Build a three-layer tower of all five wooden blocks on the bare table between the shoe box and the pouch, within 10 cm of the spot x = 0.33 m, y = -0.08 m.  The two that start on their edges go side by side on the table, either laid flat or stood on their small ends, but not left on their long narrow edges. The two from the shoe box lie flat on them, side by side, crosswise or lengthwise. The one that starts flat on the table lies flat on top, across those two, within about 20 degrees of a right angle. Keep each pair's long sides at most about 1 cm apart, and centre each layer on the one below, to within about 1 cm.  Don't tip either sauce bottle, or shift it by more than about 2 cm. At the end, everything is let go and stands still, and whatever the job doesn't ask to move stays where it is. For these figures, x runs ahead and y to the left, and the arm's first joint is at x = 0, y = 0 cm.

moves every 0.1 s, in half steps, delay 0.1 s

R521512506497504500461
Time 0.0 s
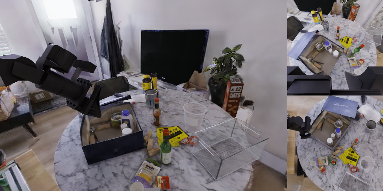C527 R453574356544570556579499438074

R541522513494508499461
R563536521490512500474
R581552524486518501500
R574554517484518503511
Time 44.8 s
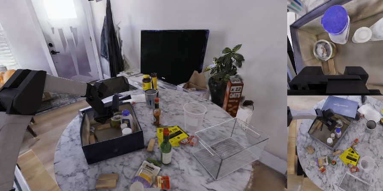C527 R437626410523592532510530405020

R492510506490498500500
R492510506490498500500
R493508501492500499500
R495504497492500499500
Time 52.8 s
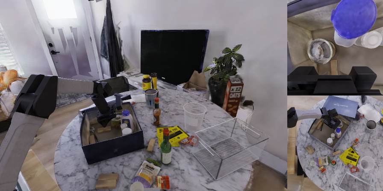C527 R439629410518597517520514403037

R487494490487488506500
R488496482488492507500
R492496484489494506500
R492496491494496505500
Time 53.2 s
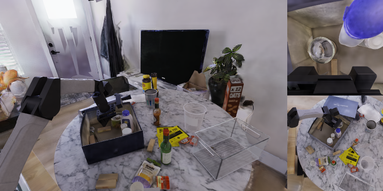C527 R438629409517598514523510403037

R495494494497496505500
R495496494
R496496498
hold
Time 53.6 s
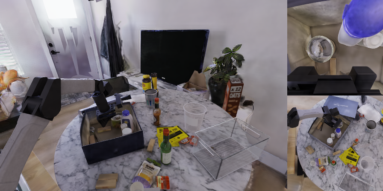C527 R437629408516598512525508403037

hold
hold
hold
hold
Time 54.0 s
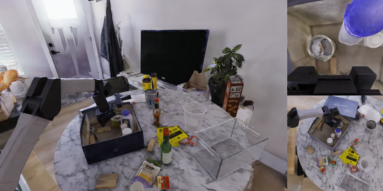C527 R437628408515598512525508404037

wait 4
R499516506503502495507
R496530508505502491507
R496534508505502491505
R492534509505502491500
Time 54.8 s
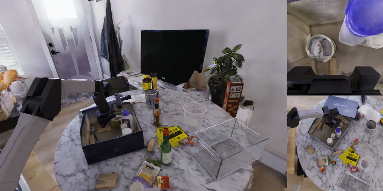C527 R436632408514598512525508404044

R494522518508502488500
R497520518510502487500
R497520515507504486500
R500512513507504489500
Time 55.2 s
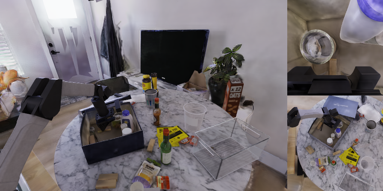C527 R435636408516598513526509404044

R501508514507504489500
R500512510505504491500
R498518504504504492500
R497516503502504493500
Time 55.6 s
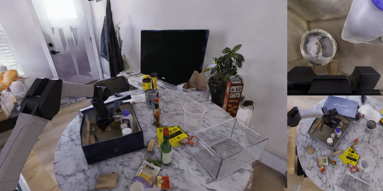C527 R435637410518597515526510404044

R497512503502504493500
R499506506502504493500
R498508504502502493500
R498506504501502494500
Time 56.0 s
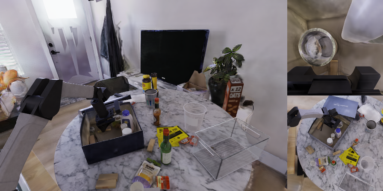C527 R435638410518597515526510404044

R500508503501502494500
R498506501
R499506498
hold
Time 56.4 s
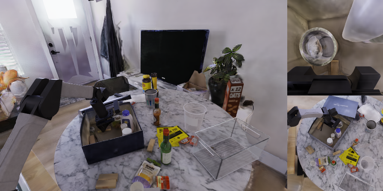C527 R434639410520597515525510404044

hold
R501496502
hold
hold
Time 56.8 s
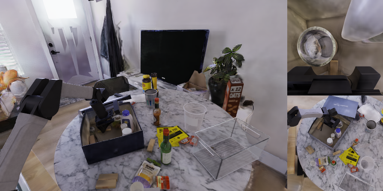C527 R435639410521597515525510404044

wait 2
R500496500500500500460
R501496502500500500460
R500496500500500500471
R500494500500500500478
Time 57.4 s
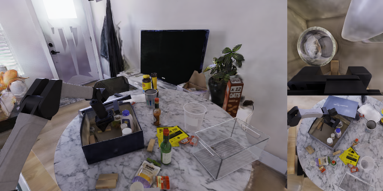C527 R435639410521597515525510404023

R500482497500500500478
R502470496500500500478
R501470494
R502470496
R502470496
R502470496
R502470496
R502470496
R502470499
R504472502
R505476509507500499490
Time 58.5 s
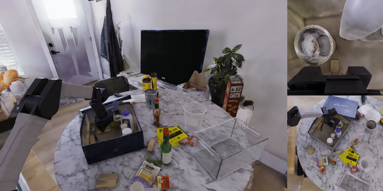C527 R434638408520597513525507403023

R506482511507500499490
R505492509
R502500506
R501506504
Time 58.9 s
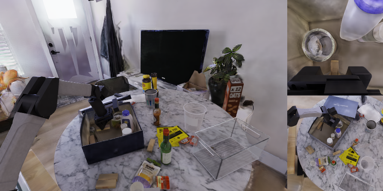C527 R434635409521597515525509404023

R501506504
R499506506
R499506506
R499504506
R500506503
R500506503
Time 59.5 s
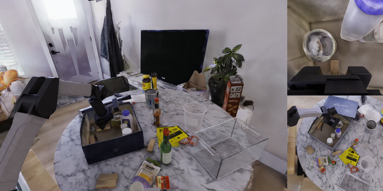C527 R434635410521596516525510404023

R500506500
R499506498
R499506498
R497506497
R497506497
R499506498
R505484491
R510460484
R514440470497494500490
R520420455499490498490
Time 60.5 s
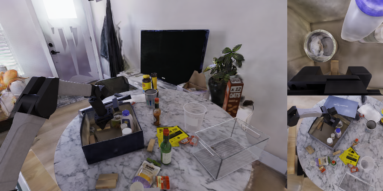C527 R435634409521597516526510404023

R526402434500478497490
R526400414499470496490
R523414396495458497490
R520430385492450496490
